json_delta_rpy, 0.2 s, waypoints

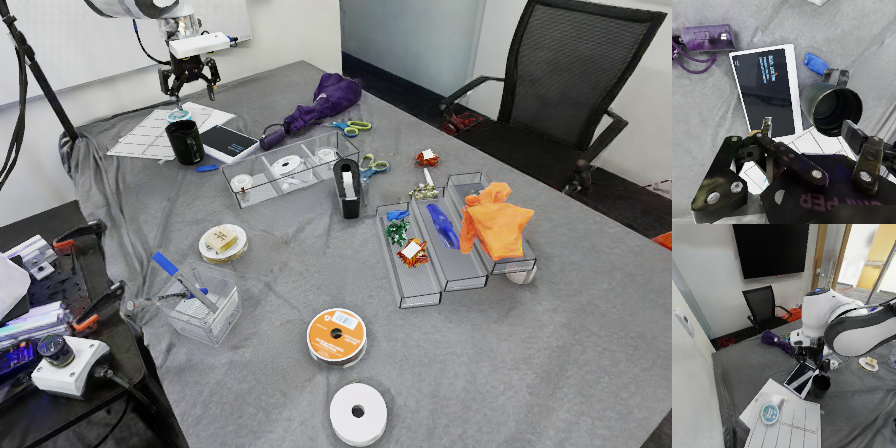R 533 296 146, -8 -5 -100, -99 -11 8, 88. Camera 284 -741 613, 39 62 -68, 82 -58 -5

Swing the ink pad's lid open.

{"arm": {"position": {"x": 44.9, "y": 29.7, "z": -29.5}, "rotation": {"roll": 1.1, "pitch": 8.0, "yaw": 8.0}}}
